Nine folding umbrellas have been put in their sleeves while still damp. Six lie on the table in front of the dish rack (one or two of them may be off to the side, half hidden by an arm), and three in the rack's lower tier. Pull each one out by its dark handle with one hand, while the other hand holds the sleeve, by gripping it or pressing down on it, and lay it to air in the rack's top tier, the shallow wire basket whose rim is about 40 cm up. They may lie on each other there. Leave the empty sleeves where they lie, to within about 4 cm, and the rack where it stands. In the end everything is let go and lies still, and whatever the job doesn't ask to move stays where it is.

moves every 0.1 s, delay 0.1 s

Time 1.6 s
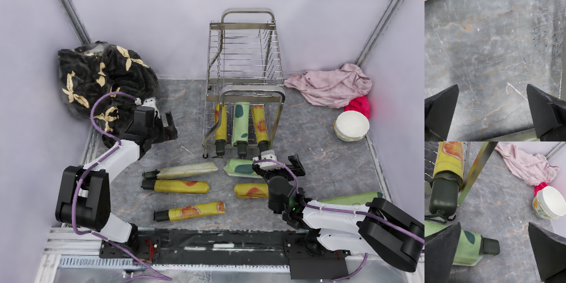C559 R557709358513509599582442495088 L452717392514566574597475504088

R474484491509496487500 L540491503479506488475
R478483493509496491500 L535490503482505489482
R475483496507494490500 L539489504482506489500
R471480499507493491500 L540489500480507488500
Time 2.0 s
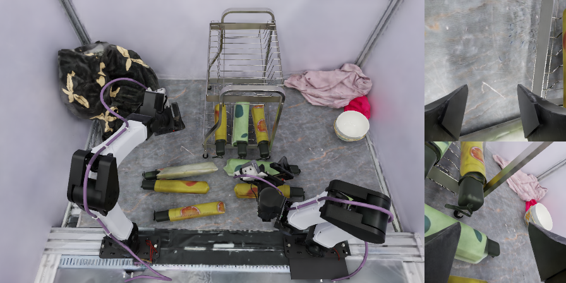C559 R548709356506503600569427498088 L462715395524576561595468503064

R472482501505493492500 L535489501482506489500
R465483503504491491500 L538488500482506489500
R462483504504489489500 L542489496480507489500
R463486504504489490500 L539488496482506489500
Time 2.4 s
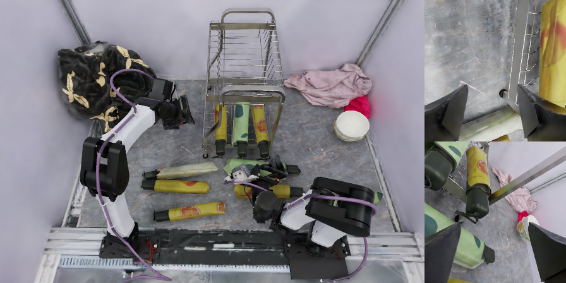C559 R542707355500500600560420500088 L472713399533581547592460504064

R462490504503487488467 L543489494481507489500
R462490505503487487467 L542491487480506489500
R462489505503487489477 L542489488481506489500
R457492506502485485500 L543490484482506489500
